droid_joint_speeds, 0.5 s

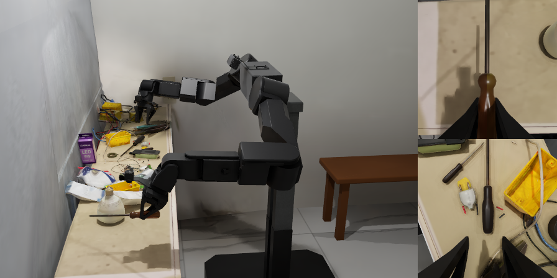R joints -43 51 25 -62 -76 73 85, 576 -397 95, 19 42 -89, 92 -40 0, 41. L joints 17 -70 -13 86 70 -1 -64, 549 536 111, 49 0 -87, -3 -100 -1, 19. Torso joints 66. Base. Camera 485 1768 787, -10 -93 -34, -99 10 0

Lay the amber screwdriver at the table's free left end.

[0.03, -0.08, 0.00, 0.11, 0.49, 0.10, -0.52, 0.58, 0.01, 0.14, -0.10, -0.27, -0.11, -0.14, 0.12, 1.00, 0.000, 0.000, 0.000, 0.000]
